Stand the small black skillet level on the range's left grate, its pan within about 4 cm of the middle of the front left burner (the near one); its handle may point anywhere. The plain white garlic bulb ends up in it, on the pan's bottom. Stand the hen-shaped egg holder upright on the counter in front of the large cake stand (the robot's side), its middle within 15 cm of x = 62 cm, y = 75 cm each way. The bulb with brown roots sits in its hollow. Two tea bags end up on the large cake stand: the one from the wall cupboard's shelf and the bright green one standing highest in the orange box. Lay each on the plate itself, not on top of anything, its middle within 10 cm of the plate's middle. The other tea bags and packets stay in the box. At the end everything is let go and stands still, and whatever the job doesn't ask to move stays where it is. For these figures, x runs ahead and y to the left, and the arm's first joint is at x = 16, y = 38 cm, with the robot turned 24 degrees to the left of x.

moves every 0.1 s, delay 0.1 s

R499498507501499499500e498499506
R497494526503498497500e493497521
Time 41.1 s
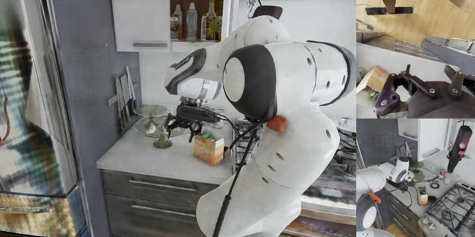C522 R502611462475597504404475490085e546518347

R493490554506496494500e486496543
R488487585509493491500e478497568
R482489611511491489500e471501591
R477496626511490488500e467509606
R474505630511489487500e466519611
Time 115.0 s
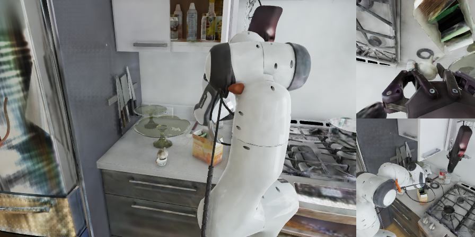C522 R548612524514577562401515502050e544520379

R530505475500497502490
R531506474499498503490
R532507474498498503490
R536508473497498504490
R526507476498497503490
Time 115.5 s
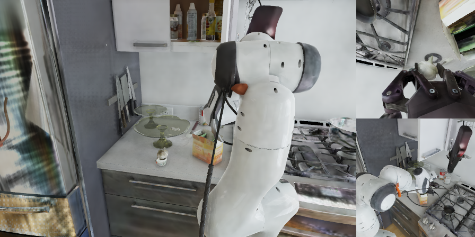C522 R561614519513578561401515502050e547519376

R526508476497497504490
R526510475496497504490
R532512473495498505490
R524511476495498504490
R524512475493498505490
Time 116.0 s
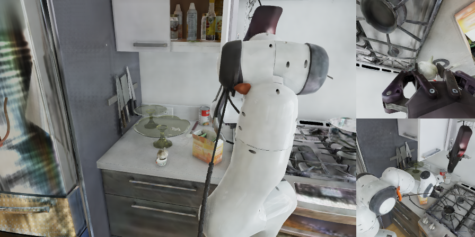C522 R576616514512581558401514502050e549519375

R525514474492497506490
R530515473491497507490
R523510479493497506490
R524509481492498506490
R525511482491498506490
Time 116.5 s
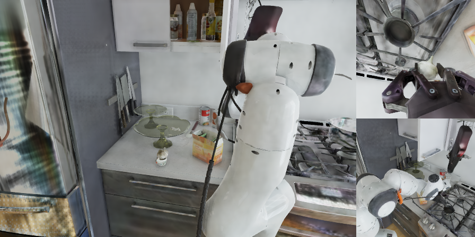C522 R589621507510586550401511501050e552519374

R530513481490498507490
R525511486492498505490
R528514487491498505490
R529517487490498505490
R535520485488498505490
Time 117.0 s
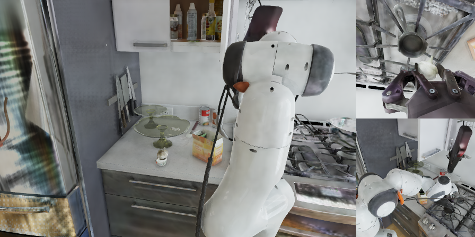C522 R600624500504591540400504499050e552520377

R529516489490499504490
R522525493493499502490
R514535496495499502490
R507534497497499502490
R505530497
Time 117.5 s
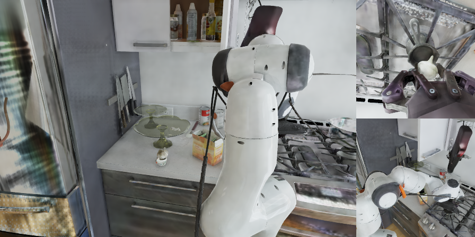C522 R609634497500595531400501498050e547523387

R503523499
R501514501
R501509501
R502504500502499501514
R502501500502500501511
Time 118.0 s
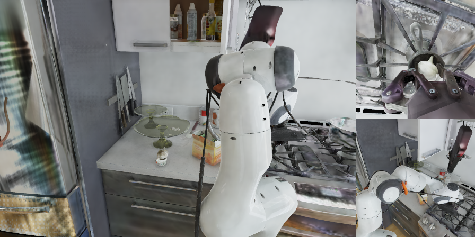C522 R609640496500596528400501498050e545525394

R502500500502500501511
R501500500502500501505
hold
hold
hold
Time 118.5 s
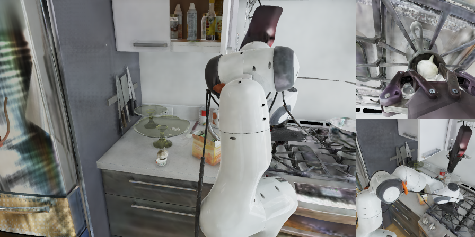C522 R609640497500596528400501498061e545525394

R501501498
hold
hold
R499501499
R497482496
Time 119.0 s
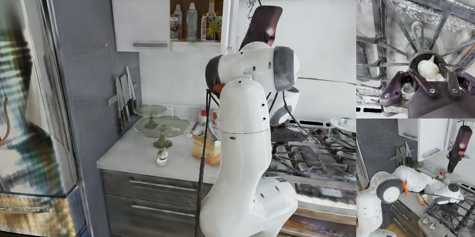C522 R609640497499596529400500498061e545525393

R496463494
R490447486
R482437478
R479452478501500505500
R480471479501500506500
R485489483500500506500
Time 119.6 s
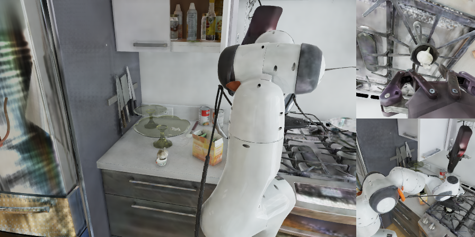C522 R609624495503595530400504497061e551521380

R490499487498501503500
R492502490497501502500
R494502493497501501500
R496500494
R498498496
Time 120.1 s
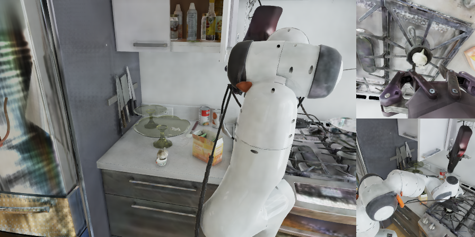C522 R605623492499596530400500497061e555519373

R500498497
R501498498
hold
hold
hold
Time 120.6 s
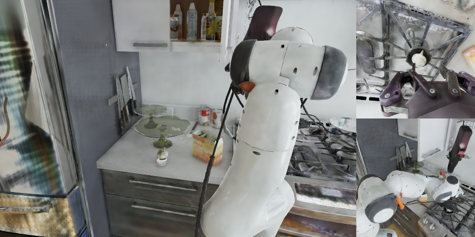C522 R606622491499596530400499498061e556519372

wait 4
R493501501500494494500
R486502501501487490500
R478501502502482486500
R473500503504480485500
R472498503504479485500
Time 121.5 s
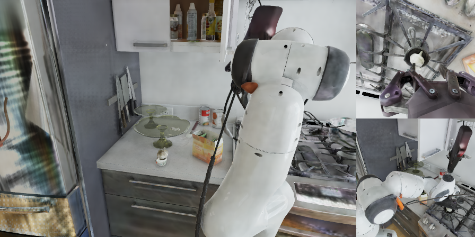C522 R601624491507596528402512481061e556519370

R473497501504479486500
R475495501503479486500
R475494500503479485500
R475493501502479485500
R474493501501479485500
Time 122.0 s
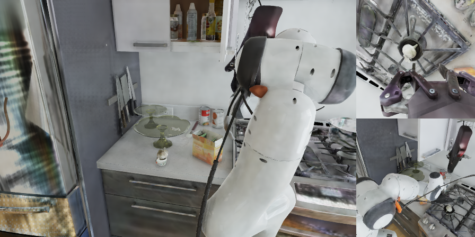C522 R592623492517594531414529458061e557519365

R474492501500479485500
R475492502500479485500
R475491502499479485500
R475491502498479486500
R474491501497478485500
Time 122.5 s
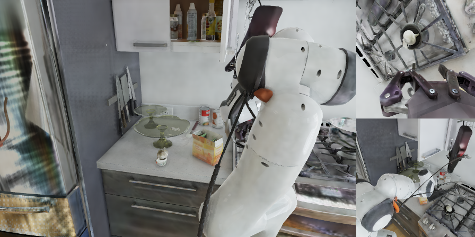C522 R582620493527590536437544436061e556518361

R475491500495478485500
R475491500493478485478
R476491500492478485478
R475491502492477484482
R474490504491477484492
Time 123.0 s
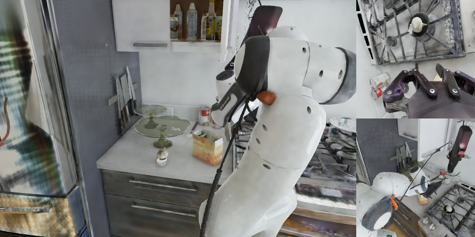C522 R571617495533586539465550420043e555518360

R474490506490477484500
R474490508490477485500
R474490511489477485500
R474491512489477485500
R474493514488477485500
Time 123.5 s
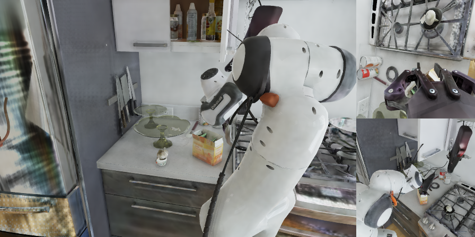C522 R560613496537584540502543410039e554518361

R474496516488477486500
R474499518487478486500
R473501519486478487500
R472503520485478488500
R470505520484478490500
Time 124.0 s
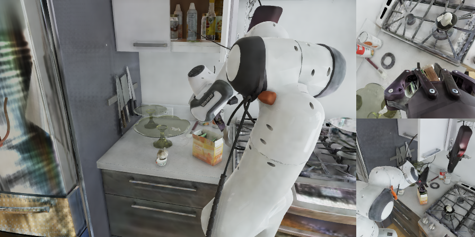C522 R551610500539582541532530410039e551518364

R471507520484479491500
R473508518485481493500
R477508517487484494500
R483508513490490497500
R486508511491492498500
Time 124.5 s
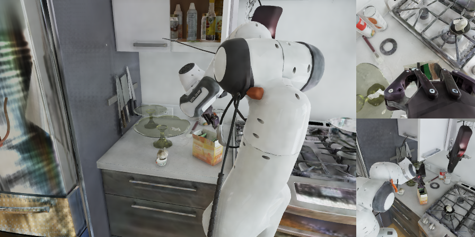C522 R543611505539584538555512418039e546518371

R487507509492493498500
R487507509492492498500
R486507508492492498500
R485508508492493499500
R485508508492493499500
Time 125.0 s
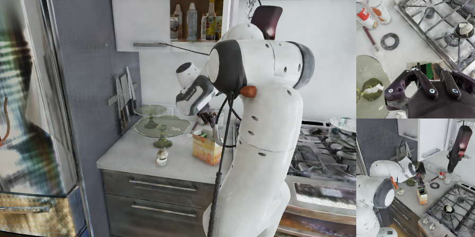C522 R540611508538585537563505423039e544519374

R487508507493495499500
R490507506495497500500
R492507504496498501500
R493506503496499501500
R493506503496499501500
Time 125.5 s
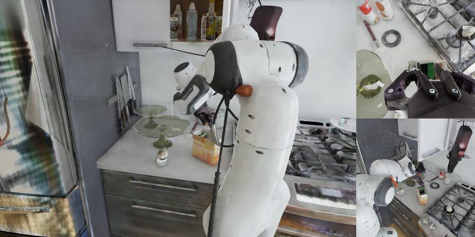C522 R538612509538585536567501426039e542519376

R493506503496499501500
R494505503497500501500
R496504502
R499502502
hold
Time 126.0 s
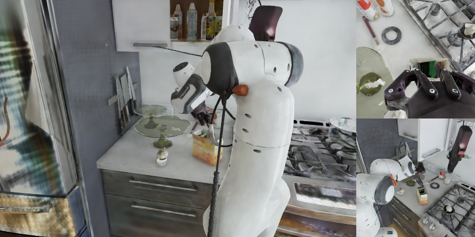C522 R536613510537587533567499426039e540520378

hold
R502499499
R502499499
R501500498
hold
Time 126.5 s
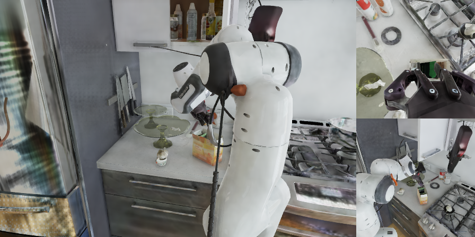C522 R537614510537587533567499426039e540520378

R499500498
R499500498
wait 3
R506506493502499506500
R511511488502499511500
R514514485503499514500
R512511487503498512500
R509509488503498511500
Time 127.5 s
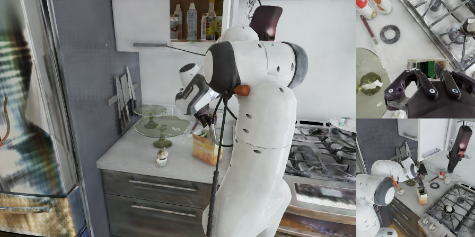C522 R540616508531589533567505426039e542519376

R505508489503498511500
R503509490503498510500
R504508491503498509500
R504508492503498508500
R503507493503498508500
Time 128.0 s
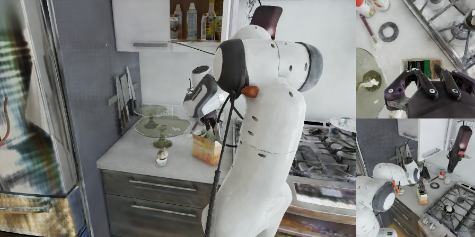C522 R543619505522591535566513426039e547518372

R503507494503498508500
R503506494503498507500
R502504496502499505500
R500502497502499504500
R498501499502499503500
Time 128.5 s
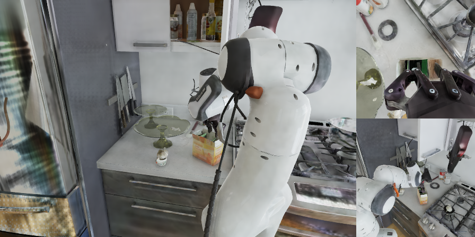C522 R544621503516592536566518427039e549518370

R498501500502499502500
hold
hold
hold
hold
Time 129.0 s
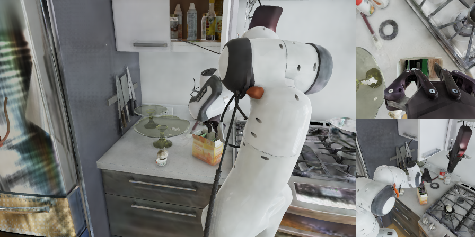C522 R544621503514592537566519427039e549518370

hold
hold
hold
hold
hold
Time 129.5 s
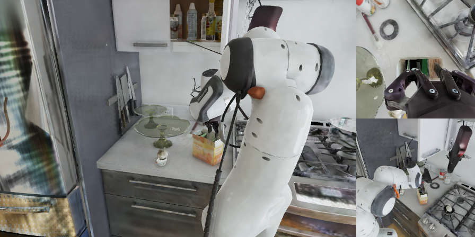C522 R544621502513591538566521428039e550518369

hold
hold
hold
R502506499500500500486
R503512497500500500486
R502516497500499500489
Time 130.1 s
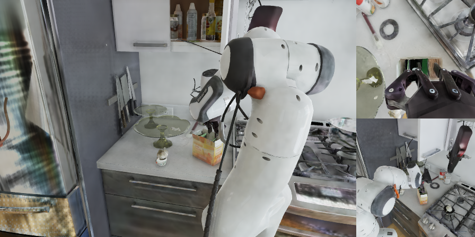C522 R544621502513592538566521428031e550518369

R501518498
R501517501
R500517504
R498513508
R496510510
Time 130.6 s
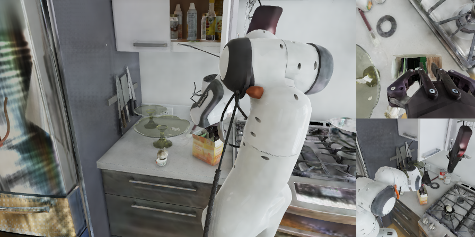C522 R544627501512592538566521428025e549518371

R495506512
R494503513
R495499515
R495497516
R495496516
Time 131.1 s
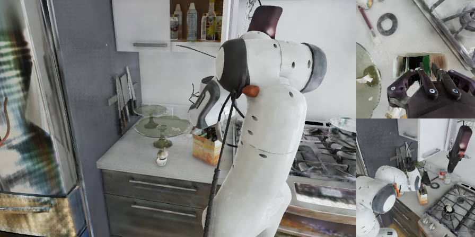C522 R541628502511592538566522428025e548519373

R495495516
R495496515
R496496514
R497498512
R497498511499501498500
